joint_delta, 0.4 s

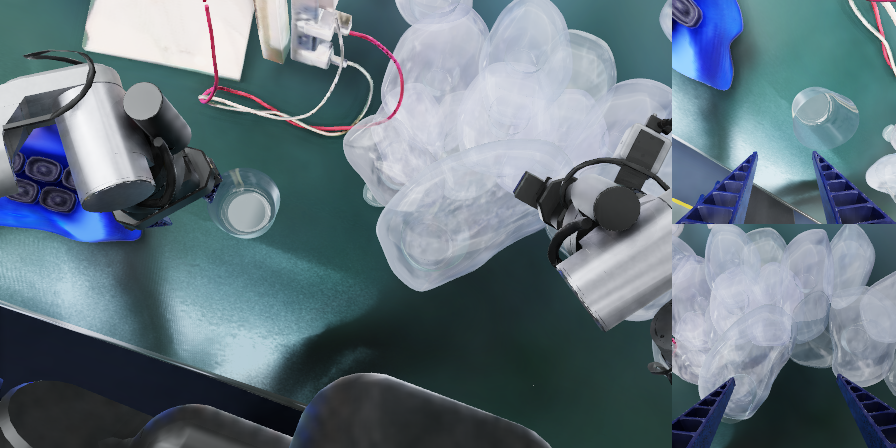R joints -50 -40 27 -119 -44 108 -24, 419 -155 203, 42 2 -91, -15 -98 -9, 103. L joints -38 89 -44 -126 82 71 -8, 280 282 140, 6 -7 -100, 74 -66 9, 55. Camera 136 37 1108, 19 7 -98, 34 -94 0

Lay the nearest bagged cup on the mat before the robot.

R340599637734348505665500 L531622538464584452548548
